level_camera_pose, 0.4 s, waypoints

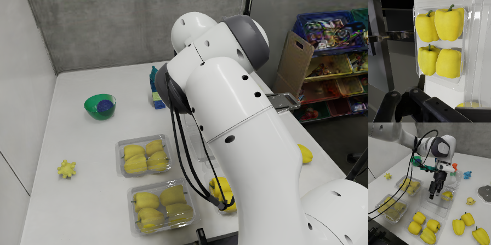R 174 674 696, 15 79 -59, -15 61 78, 87. Camera 860, 0 66 75, 100 0 0
R543669424515579441485561578087

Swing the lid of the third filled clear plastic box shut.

R547663404513579440483562577087
